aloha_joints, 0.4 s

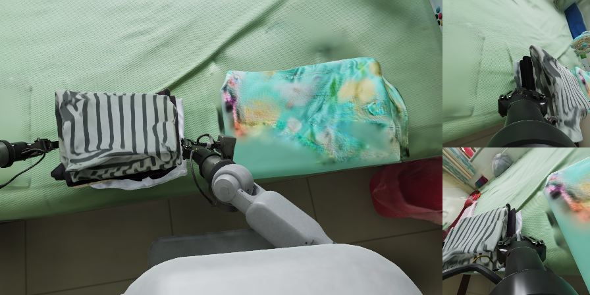R joints -54 72 -17 94 70 -17 34, 467 67 86, 62 42 -66, 3 -86 -52, 10. L joints 13 -23 55 -64 -100 35 24, 480 417 91, 35 -47 -81, 4 -86 51, 10. Camera 116 -14 1152, 29 -2 -96, -8 -100 0
[0.220, -0.403, 0.962, -1.123, -1.748, 0.617, 0.425, 0.12, -0.950, 1.260, -0.289, 1.637, 1.216, -0.300, 0.600, 0.11]

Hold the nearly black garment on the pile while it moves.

[0.215, -0.398, 0.959, -1.122, -1.754, 0.611, 0.427, 0.00, -0.948, 1.258, -0.285, 1.646, 1.208, -0.287, 0.600, 0.00]
